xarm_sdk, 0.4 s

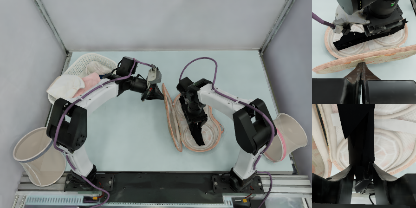R 239 -145 71, 2 -4 -100, 28 -96 4, 32. L 325 4 180, -6 -93 -37, -100 6 2, 0. Camera -174 1 963, 51 3 -86, 2 -100 -2
right.set_servo_cartesian([238.6, -145.5, 70.7, 177.4, -0.6, 16.6])
right.set_gripper_position(307)
left.set_servo_cartesian([325.1, 4.1, 179.8, 177.1, -68.5, -90.4])
left.set_gripper_position(0)

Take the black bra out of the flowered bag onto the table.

right.set_servo_cartesian([242.0, -143.5, 84.6, 178.0, -2.4, 16.6])
right.set_gripper_position(0)
